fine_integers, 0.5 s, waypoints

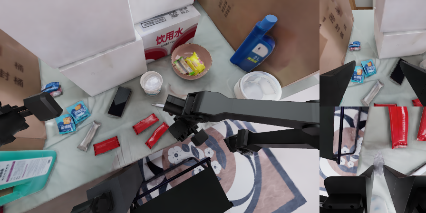R 157 -106 64, -6 11 -99, 96 27 -3, 16. L 354 305 288, 77 -2 -64, -2 -100 0, 86. Camera 117 20 594, 30 -12 -95, -37 -93 0
15732,-10575,6366,-18313,-24080,-789,1571,35393,30540,28754,28403,-319,13234,8600

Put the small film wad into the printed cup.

27071,-6626,10134,-24510,-18034,-2211,1130,35401,30533,28776,28381,-325,13261,8600
